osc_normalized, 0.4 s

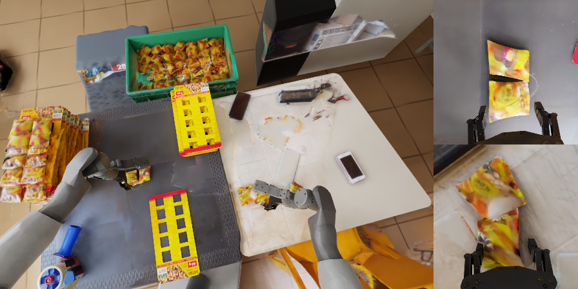R 511 -254 7, 5 32 -95, 99 -17 0, 67. L 503 347 47, -1 0 -100, -87 -49 0, 72. Camera 431 -52 907, 30 5 -95, 14 -99 -1

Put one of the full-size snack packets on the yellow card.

[0.001, 0.004, -0.007, 0.000, 0.000, 0.000, -0.56, 0.000, 0.000, 0.000, 0.000, 0.000, 0.000, -1.00]
